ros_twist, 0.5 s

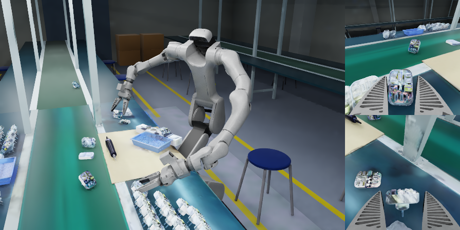R -66 -694 48, 55 4 -83, 15 -99 5, 104. L 543 171 52, 56 -70 -45, -80 -60 -5, 75. Base. Camera 1379 1072 840, -72 -61 -34, -65 76 0

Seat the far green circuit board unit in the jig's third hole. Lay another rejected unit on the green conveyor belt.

right_twist: {linear: {x: -0.001, y: -0.002, z: -0.009}, angular: {x: 0.00, y: 0.01, z: -0.01}}
right_gripper: {position: 0.087}
left_twist: {linear: {x: 0.003, y: -0.007, z: -0.003}, angular: {x: -0.01, y: 0.00, z: 0.00}}
left_gripper: {position: 0.058}
cmd_vel: {linear: {x: 0.000, y: 0.000}, angular: {z: 0.000}}
